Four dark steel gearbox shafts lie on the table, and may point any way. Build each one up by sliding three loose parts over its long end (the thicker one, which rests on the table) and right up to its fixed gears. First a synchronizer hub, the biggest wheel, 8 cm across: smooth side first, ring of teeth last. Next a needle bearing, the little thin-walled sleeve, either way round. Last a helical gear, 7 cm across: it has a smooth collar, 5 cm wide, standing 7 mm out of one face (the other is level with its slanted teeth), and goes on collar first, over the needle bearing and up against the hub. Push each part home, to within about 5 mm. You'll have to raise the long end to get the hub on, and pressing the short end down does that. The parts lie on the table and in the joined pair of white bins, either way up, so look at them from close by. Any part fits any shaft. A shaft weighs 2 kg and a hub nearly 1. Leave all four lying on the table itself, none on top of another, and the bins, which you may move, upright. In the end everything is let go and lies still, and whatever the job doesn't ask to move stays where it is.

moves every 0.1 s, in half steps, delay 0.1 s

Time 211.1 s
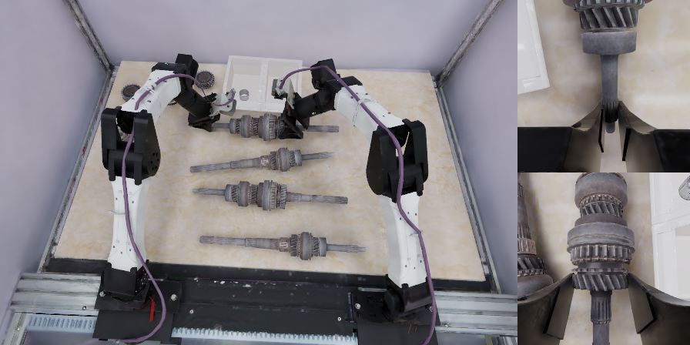C562 R518695393422562507511502599067 L467703398552585504493509401018

R479502505505498497490 L503494498
R479504505507498496490 L504494499
R479502505507498496490 L504494499
R479504505507498496490 L504494499
R479502505507498496490 L504494499
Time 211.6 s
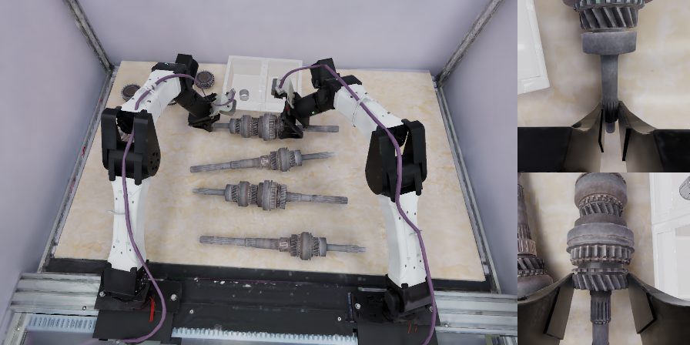C562 R518695393422562507511503599067 L467703398552585504493509401018

R479502505507498496490 L504494499
R481502503507498496490 L504494499
R482502505508498497490 L504494499
R485502503 L504494499
R493500504 L504494499
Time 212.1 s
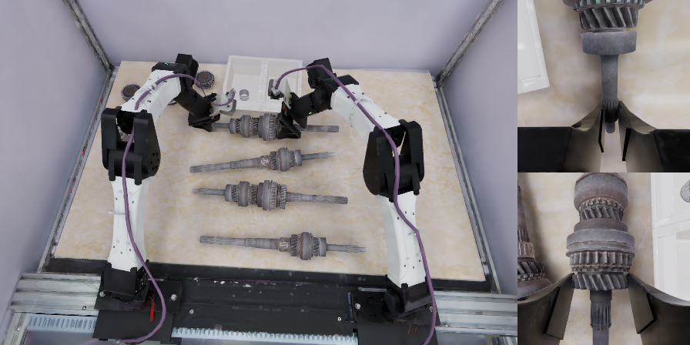C562 R516695393423563507510501599067 L467703398552585504493509401018

R493500504 L504494499
R493500504 L506494498
R493500504 L506496498
R492500503 L504494499
R492500503 L504494499
R492500503 L506494498
R493500504 L504494499
R493500504 L504494499
R493500504 L504494499
R492500503503500501524 L506494498
R493500504503500501524 L506494498
R495500503503500501522 L504494499
R523516494492506496500 L504496499
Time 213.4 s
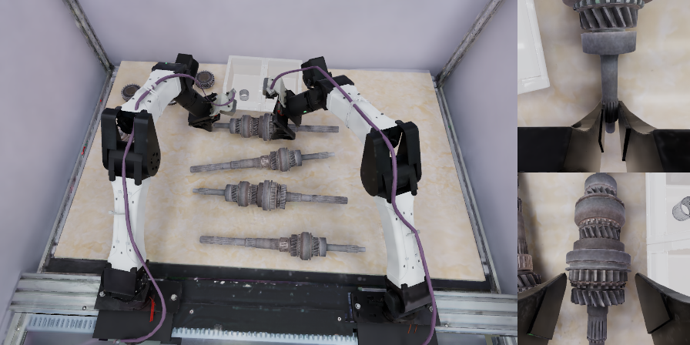C562 R508692394420559508505493600090 L467703398551586504493509401018

R550528495484510491500 L504496499
R557528498484512491500 L504498499
R547528490484510491500 L504498499
R529510483486506490500 L504498499499502496533
R509486474488502489500 L504498499499502496533
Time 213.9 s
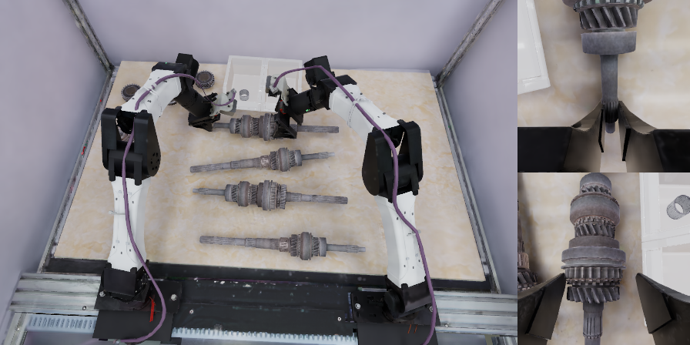C562 R514693396421560510510497599090 L467703398551586504493509401018

R513460472494498480500 L504490499501502494531
R523442473501494470500 L507474496503504493500
R538440467508492458500 L507468493503504493500
R555452456510488450500 L507460493504504492500
R564462445511486444500 L507452493506504491500
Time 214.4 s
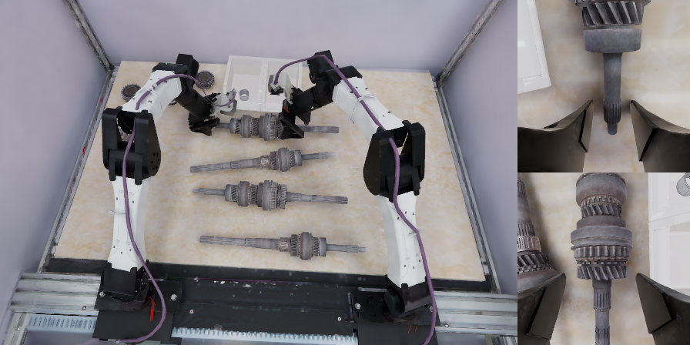C562 R521690391432573507511501599090 L467704399551586505493510401050

R571462447512484443500 L507446493509504492500
R573464448514484442500 L507438493509504492500
R577474446511484442500 L507430493510504490500
R581484441510484440500 L508422497512504489500
R582488442510484440500 L509416499515504490500
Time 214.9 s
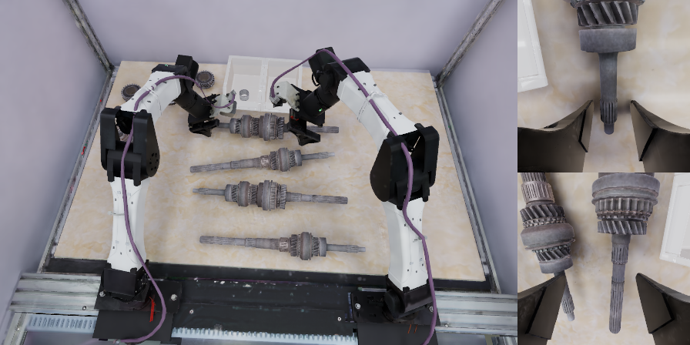C562 R533686384453588507505495600090 L466703398551586505493510401050

R571488452512484446460 L491392501515502497500
R559482465515486451460 L473370499516502506500
R548480477516486460468 L458354499517500510500
R530482487514488471500 L465362505517502508500
R525498483509488477500 L451366502519502511500
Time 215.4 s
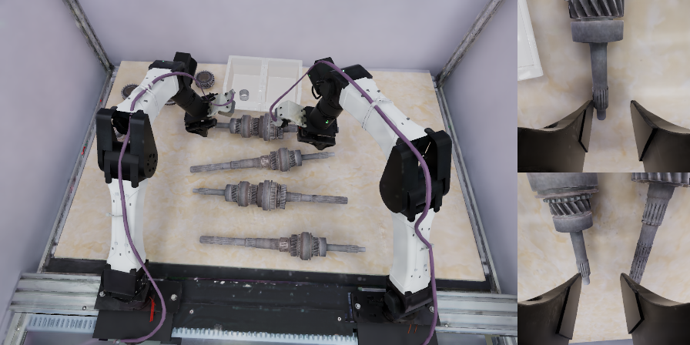C562 R545686375478597507498492600050 L464699396546589504493508401050

R522512475505488479500 L434376499520502518500
R521526464500488478500 L413380493518502524500
R513516472502488482500 L426386497520504518500
R503498493507490488500 L423384501521504520500
R497486507510490493500 L421388501522506521500
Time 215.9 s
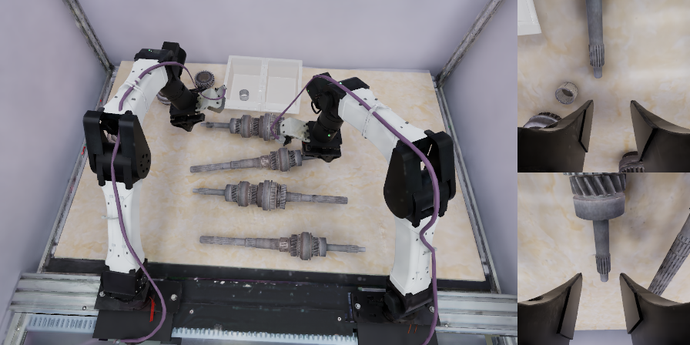C562 R550692368489599502495497600049 L451690394532594506494509401050

R497480509511492495500 L411388500521506527500
R496480508509492496500 L423394501522506521500
R496480505509492496500 L419396502522506521500
R496480505508492497500 L415400502520506523500
R495482503508492497500 L405402499520506525500
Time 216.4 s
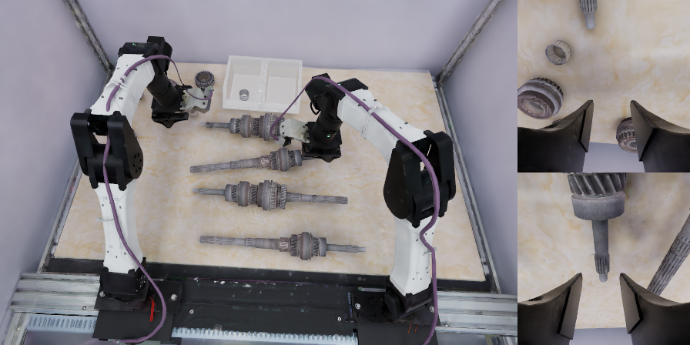C562 R550691369490599505494495600049 L437686394517598509493510401050

R497490502505494497500 L395410499519504528500
L392414501520504530500
L393418500520504530500
R500504500 L396436496516504530540
R500504500 L396450496514504532540
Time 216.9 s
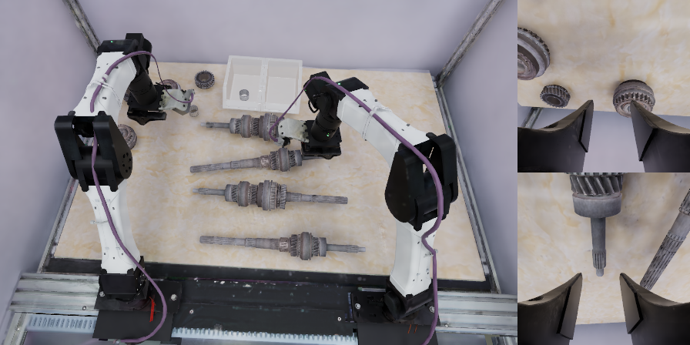C562 R549689369491599507491492599049 L420683393500599510493510401055

R500506500 L396460500512504533530
R500504500 L399470501512504533500
R500504500 L403472503512504533500
R500504500 L406480503511504534500
R500504500 L411486505511502531500
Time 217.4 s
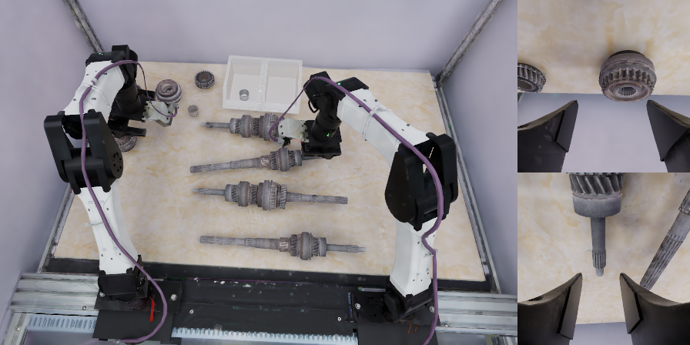C562 R549689369491599507491492599049 L401690389480598506493505400090

R500504500 L417494506511500531500
R500504500 L423502504509498528500
R500504500 L441488509509500520500
R500504500 L463490510507504514500
R500504500 L482500505501506509500
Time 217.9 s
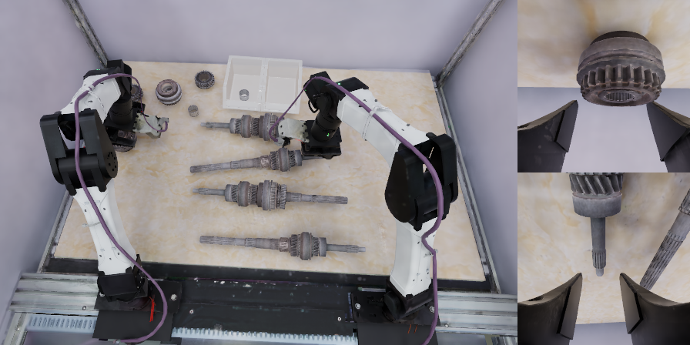C562 R549689369491599507491492599049 L391695388467594506496505400090

L492514496496506505500
L496514493495506503500
L496512493495506503500
L496506498497506502500
L497500499498506501500
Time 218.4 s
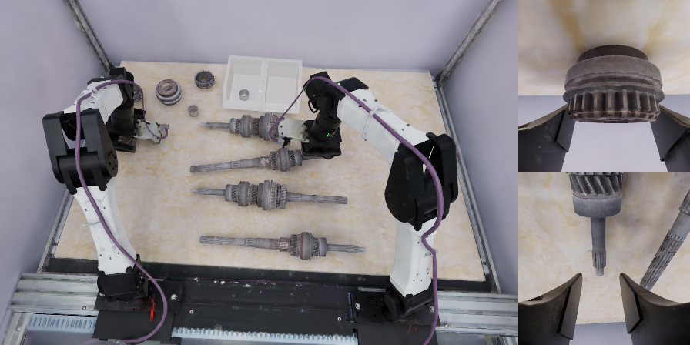C562 R549689369491599507491492599049 L389701386464593503496501400090

L498498501498506501500
L500500500498506501500
L501500502497506502500
L501496502498506501500
L502492503498506501500
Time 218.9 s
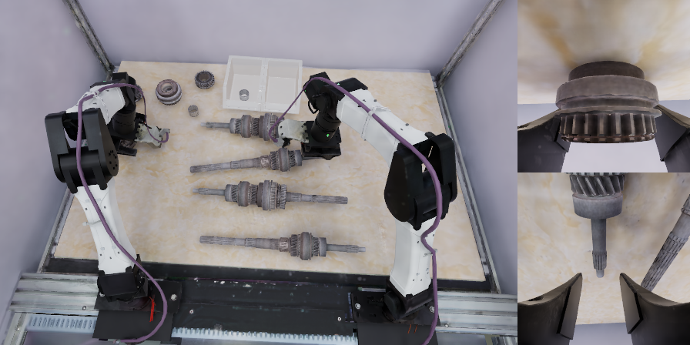C562 R549690369491599507491492599049 L389704385463593501496499400090

L502486506500506500500
L502482506502506499500
L502482506502506499500
L502482506502506499500
L502482506502506499500
L502482506
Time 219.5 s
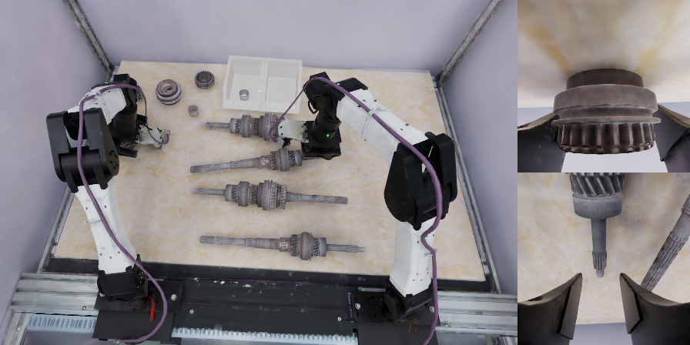C562 R549690369491599507491492599049 L389705384463593500495498400090

L502482506
L502482506
L502482506
L500482507
L500482507
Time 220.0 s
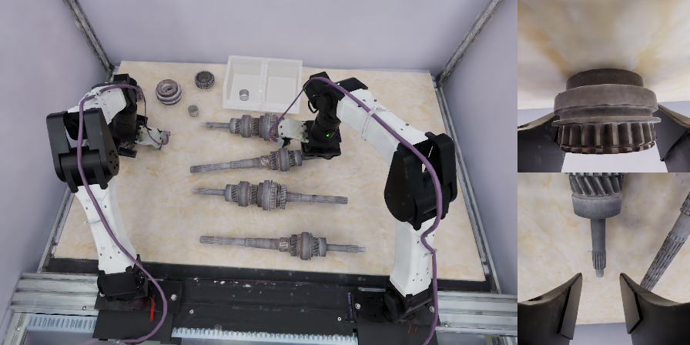C562 R549689370491599507491492599049 L389705385463593500493498400090

L500484507
L502488506
L501492504
L499498503
hold
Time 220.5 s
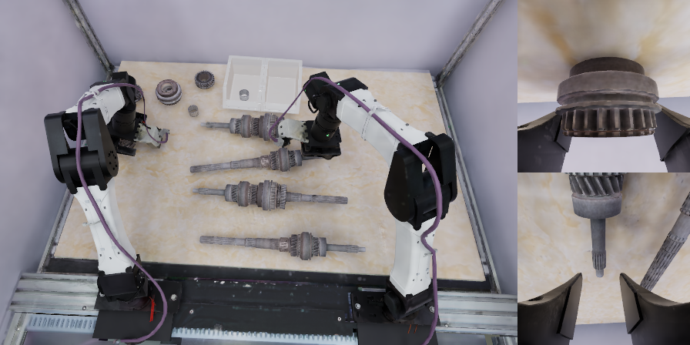C562 R549689370491599507491492599049 L389703385462593502493499400090

hold
R500510500496500501500 L511498502
R500522500493500500500 L526498502
R501530497492500498500 L534500501
R501536494491500497500 L538502499
R504530495491500497500 L533502495501496502500
R502520496494500499500 L517502493501494502500
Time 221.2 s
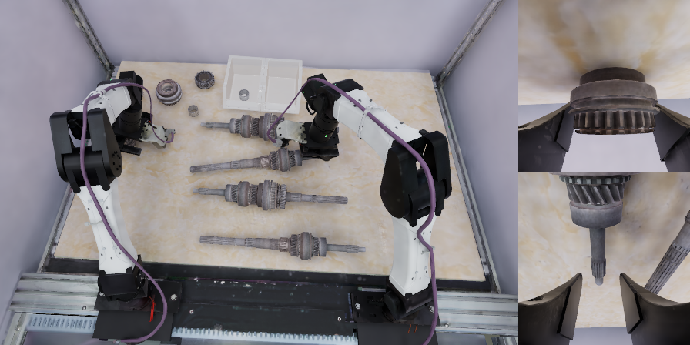C562 R549693370492600504491496599049 L394702386463593503491499400091

R502516496494500499500 L514502493501494502500
R503514498 L516504492
R503516498494500499500 L519506492
R503520498493500497500 L523506494
R504518499493500497500 L522506493
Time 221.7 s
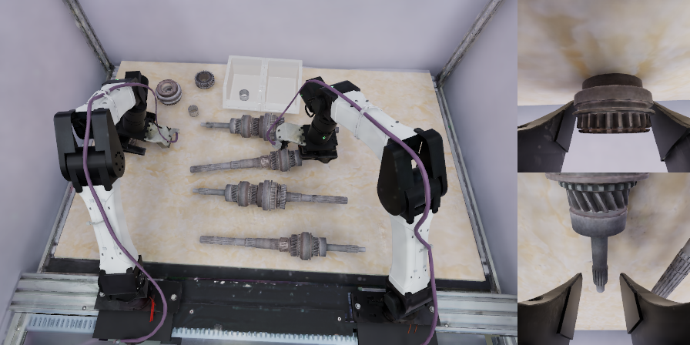C562 R548696370492600502491498600049 L397702386463593503492500400091

R505512497 L514506493
R507506496 L509506492
R507502493 L503506491
R507502493 L502506492
R507502493 L502506492
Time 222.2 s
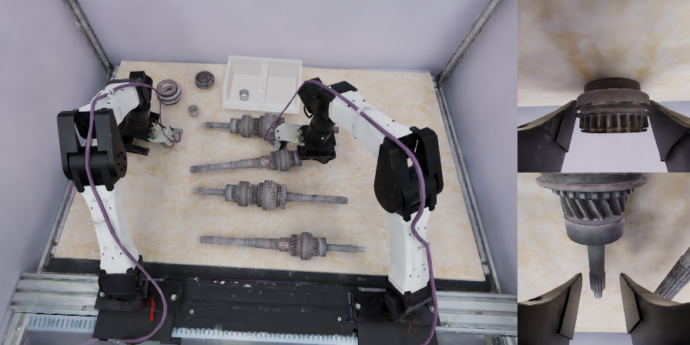C562 R548697370492600501491499600049 L399702386463593503492500400091

R507504493 L502506492
R507502496 L502506492
R503502498 L500508490
L499508491
L498506494
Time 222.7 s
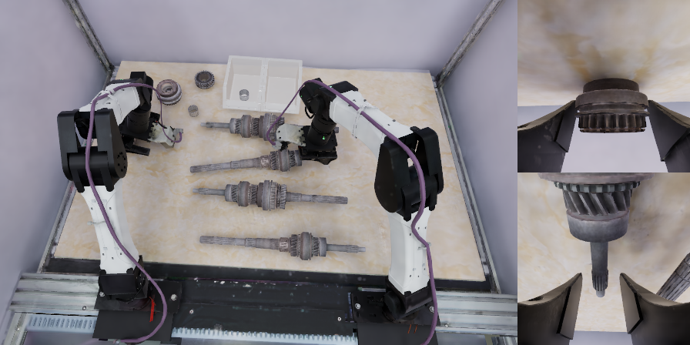C562 R549697369493600499491500600049 L399703385463593502493500400091

hold
hold
hold
R500500500503500501460 L497500499500502500474
R500500500503500501460 L497500499500502500474
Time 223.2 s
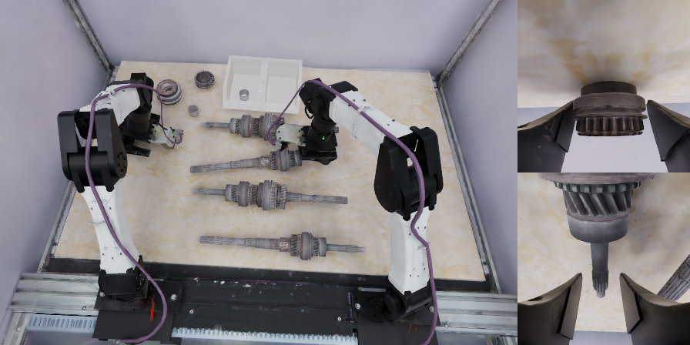C562 R549698369493600499491501600044 L399703385463593502494500400088

R500500500503500501462 L499500498498502501481
R500500500503500501484 L499500498498502501482
R500500500503500501484 L499500498498502501482
R499500498500500500484
R503510498500500510490 L499486496
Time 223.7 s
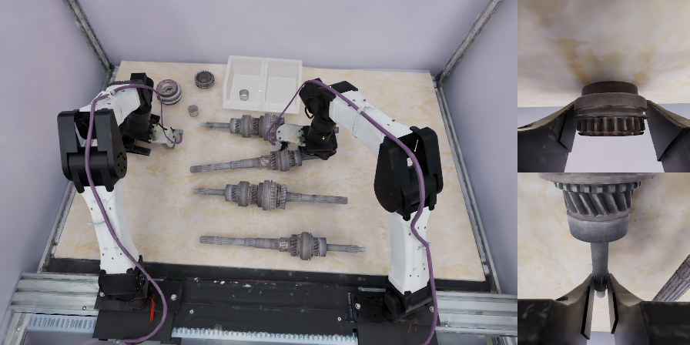C562 R549698369493600499491501600017 L399703385463593503493500400084

R506520498499500523490 L498472494496500501490
R506528498497500531490 L498456494
R504530502497498536490 L498442494
R502520503498496526490 L498428489496500501490
R499514503498496516490 L498416489496500501490
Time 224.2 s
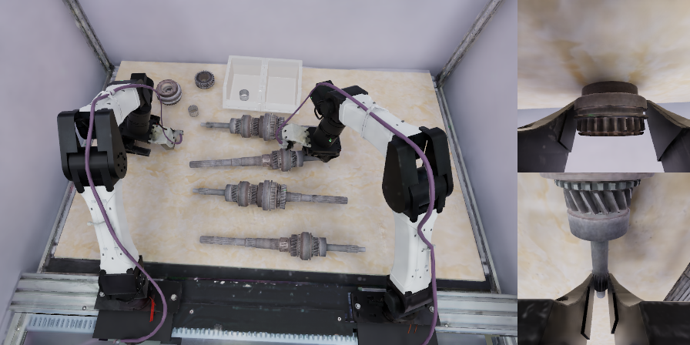C562 R550700369479598499492499600017 L400703383464593499493497400084

R501514502497496507490 L501402497499500498490
R502514499 L503390505505500497490
R502514499 L510380515512498489490
R502514499 L517378518518494483490
R502514499 L527382508518492473490
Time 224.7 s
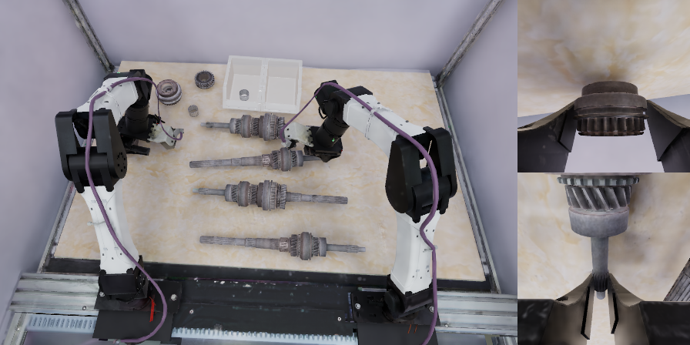C562 R550700369477597499492499600017 L403699380472596492493490401084

R502514499 L534386501518490466490
R502514499 L542396491516488460490
R502514499 L547404487516486456490
R503518498497500507490 L549412486516486453490
R503522498496500512490 L553416486515484451490
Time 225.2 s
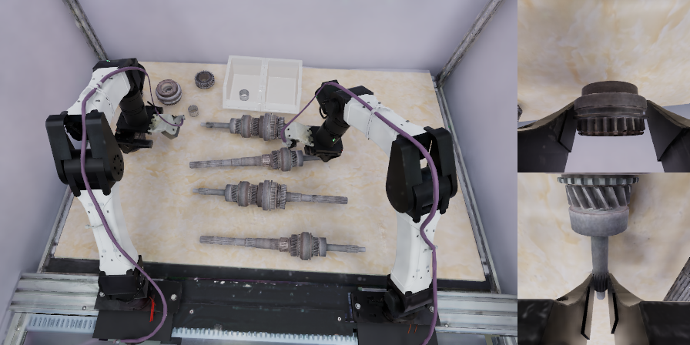C562 R550700369476597499491499600017 L412692378495600492494492401084

R504526495497502517490 L560418486515484447490
R503526493495502518490 L565422482513484445490
R501528494496502519490 L569426477513486441490
R501528494498502518490 L573432472511486437490
R499530496497502514490 L577438467508486434490
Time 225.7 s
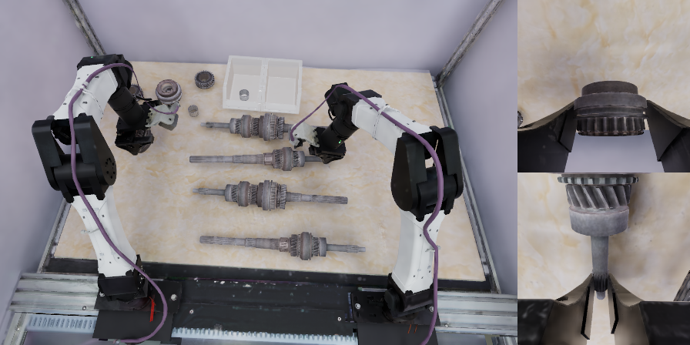C562 R550703369464593498492499600017 L420687375522597495499495400084

R498530494498500511490 L581440469507486432490
R498530497497500507490 L586442473508488429490
R498534497 L591438477508488427490
R497536495498500504490 L595436479512488424490
R497542495498500504490 L597432483514488421490
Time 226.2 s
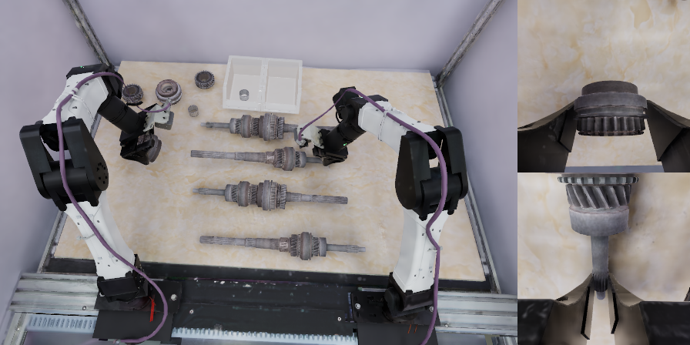C562 R550705369456590498493499600017 L429687367549587494505491401084

R498542497 L595434494518484423490
R497540495 L591434506519482422490
R497540495 L588442508516484431490
R497540495 L582444507513486441490
R497540495 L577446503511490449490
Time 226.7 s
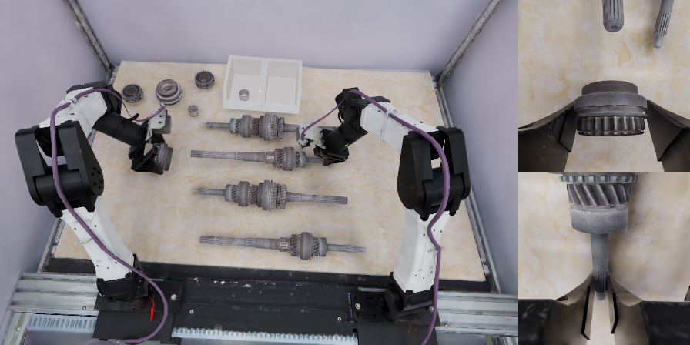C562 R550705369453588498493498600017 L438689361570571498509488401084

R498540497 L570442503509490453490
R498540497 L567436506509490456490
R497540495 L564432510508492458490
R497534495 L559428513509492460490
R497528495 L555426513507490461490
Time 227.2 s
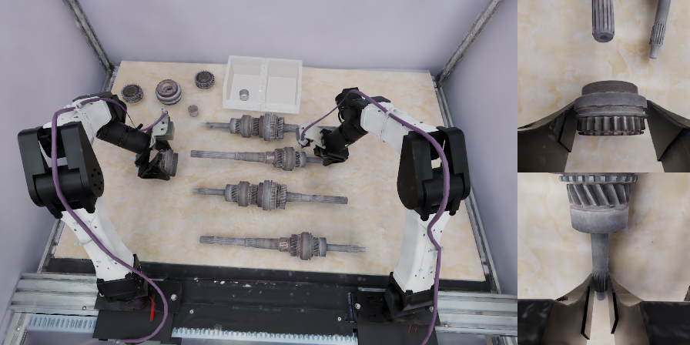C562 R550705369453588498493498600017 L442692359574567498508487401084

R497528495 L551426514507490461490
R497522495 L548426514506490462490
R497516495 L548426514506490462490
R497514495 L548426514506490462490
R498514497 L547428512506490462490
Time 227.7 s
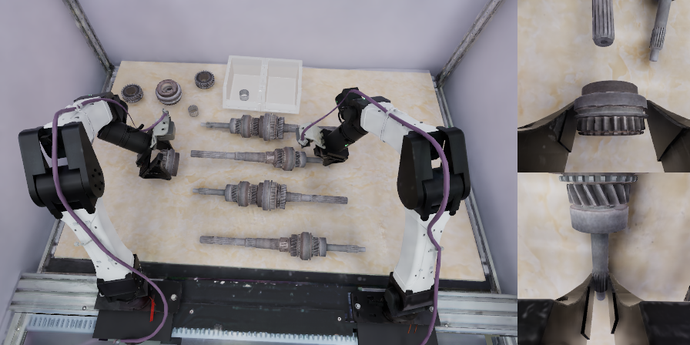C562 R550705369453588498493498600017 L443691359575566499509488401084

R498514497 L544434511505492465490
R498514497 L539446512503492469490
R497514495 L532460515504494473490
R497514495 L525470519504494478490
R497514495 L520476518507496481490
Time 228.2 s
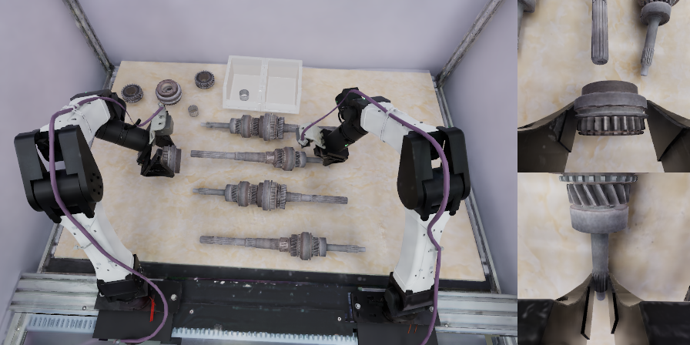C562 R550705369453588498493498600017 L446686359580560500510487401084

R498514497 L516484516506496484490
R497514495 L512490511504498488490
R497514495 L507496507503498493490
R497514495 L503502505
R498514497 L501504504
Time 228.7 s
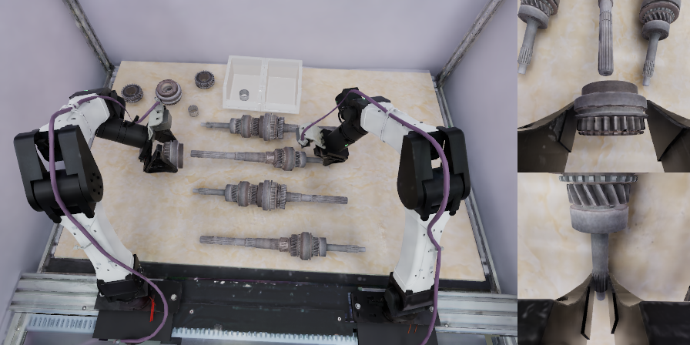C562 R550705369453588498493498600017 L449682360584554503511489401084

R498514497 L499506503
R497514495 L499506503
R497514495 L499506503
R497514495 L498506501
R498514497 L499506498
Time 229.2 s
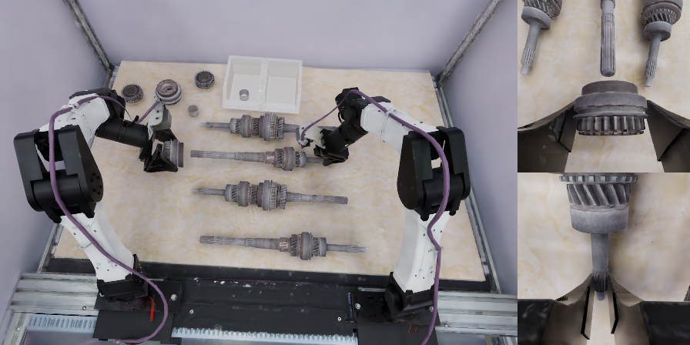C562 R550705369453588498493498600017 L448682361584554504511490401084

R498514497 L499504498
R498514497 L499504496
R497514495 L499504496
R497514495 L503502498
R497514495 L504502499499502498490
R497514495 L507500500
R498514497 L508498502501502497490
R498514497 L511496502
R497514495 L512496504501500494490
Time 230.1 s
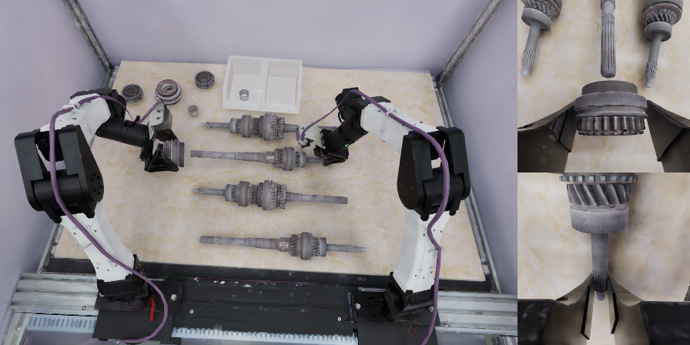C562 R550705369453588498493498600017 L449682361584554504511490401084

R497514495 L512494507503500493490
R497514495495500496490 L512494507503500493490
R498514497 L512494507
R498514497 L512494507
R497514495 L512496507
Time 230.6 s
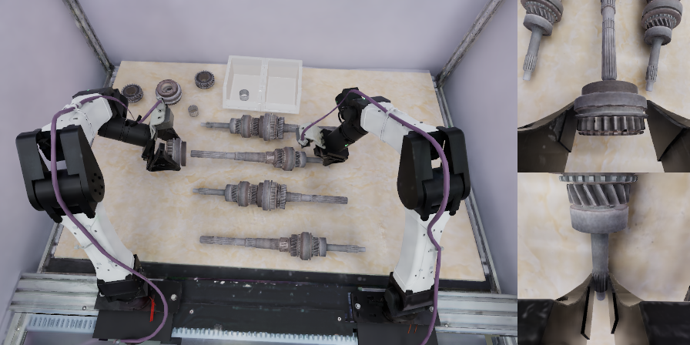C562 R550705369453588498493498600017 L451682362585553504510490401084

R497514495 L511496509
R497514495 L517498510502500499490
R497514495 L521500510
R499514496 L527502511501502502490
R501514497 L527502508
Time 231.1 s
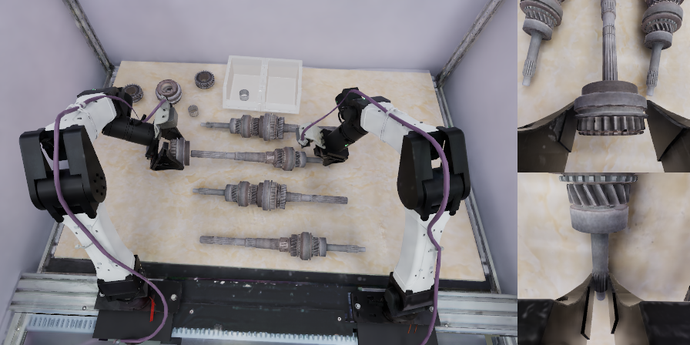C562 R550705369453588498493498600017 L453682362585553503509490401084

R499514496 L526504506498502504490
R499514496 L523504506
R499514496 L522506507499500506490
R499514496 L519506507500500507490
R499514496 L512506507500500507490
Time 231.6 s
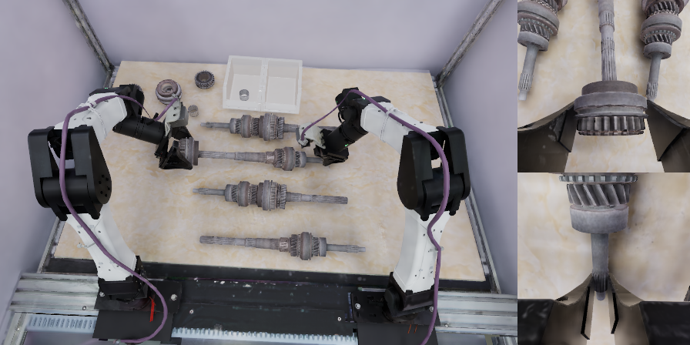C562 R550705369453588498493498600017 L460682363585553500508488401084

R499514496 L509508506502500506490
R499514496 L508508504502502506490
R499514496 L511508505503502508490
R499514496 L508508502502504506490
R499514496 L504508499500502507490
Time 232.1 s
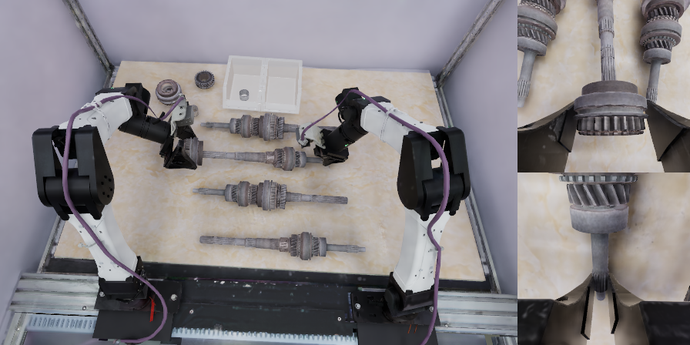C562 R550705369453588498493498600017 L462683363584554498507486401084

R499514496 L500506500
R499514496 L497506502
R499514496 L497506502
R499514496 L497506502
R499514496 L497506502
R499514496 L497506502
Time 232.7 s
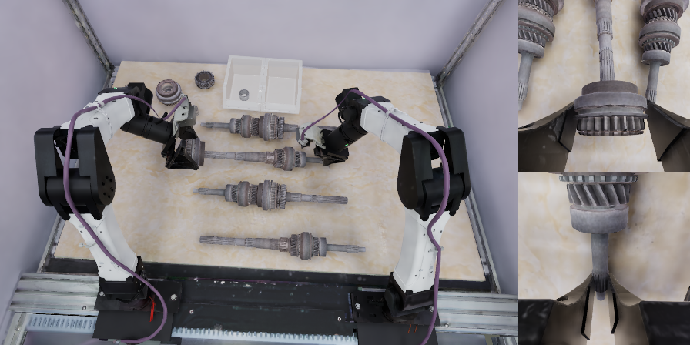C562 R550705369453588498493498600017 L463683362584554498507486401084

R499514496 L496506501
R499514496 L494506502
R499514496 L494506502
R499514496 L493504500
R499514496 L493504500
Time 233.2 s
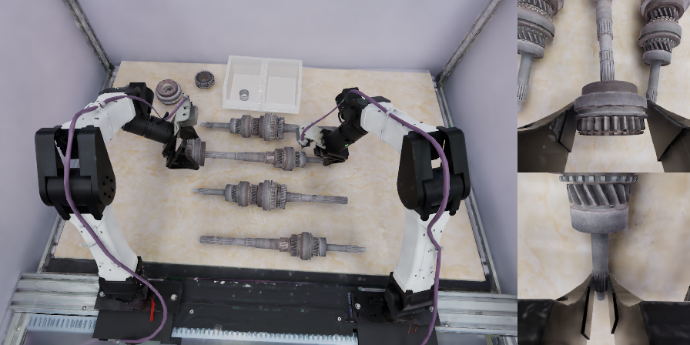C562 R550705369453588498493498600017 L463683363584555498507486401084

R499514496 L494502499
R499514496
R499514496
R499514496
R499514496
